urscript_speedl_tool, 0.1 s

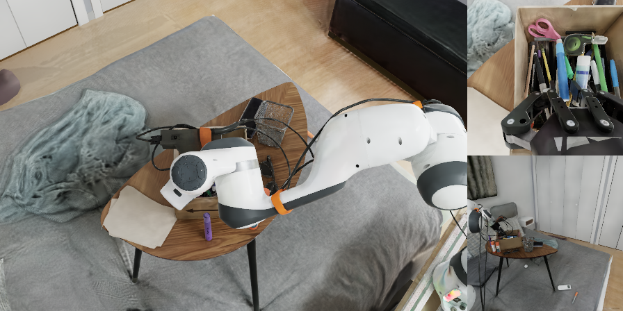R -84 972 680, -1 82 57, 100 -1 3, 33. Camera 1054, 0 79 61, 100 0 0

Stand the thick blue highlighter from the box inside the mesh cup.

speedl(in_tool([0.000, 0.000, 0.000, 0.00, 0.00, 0.00]), a=5)
rq_move(160)
